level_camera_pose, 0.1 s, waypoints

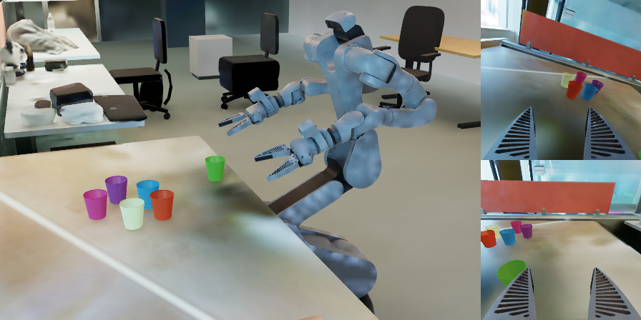R -63 653 2172, -88 39 -28, -32 -2 95, 110. L 78 638 1674, -90 37 -23, -35 -29 89, 97. Base. Camera 813, 0 34 94, 100 0 0
R484663793412539472468498595110 L520659668410537477465471589097 B500500500

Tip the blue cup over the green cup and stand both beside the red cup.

R485665788415540466462498593111 L502661671408538488478475594100 B499501500
